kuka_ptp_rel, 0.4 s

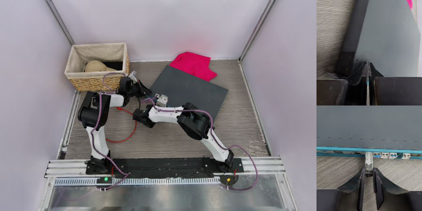R joints 61 130 94 -60 65 94, 316 -8 44, 78 -46 -43, -49 -87 4, 13. L joints -15 115 58 28 28 -43, 445 80 57, 62 -65 -43, -13 -63 76, 0. Camera -174 6 951, 50 2 -87, -1 -100 -3

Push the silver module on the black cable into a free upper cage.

R: PTP_REL {A1 -0.06, A2 0.21, A3 0.30, A4 -0.42, A5 0.09, A6 0.04}
R: GRIP(0.0)
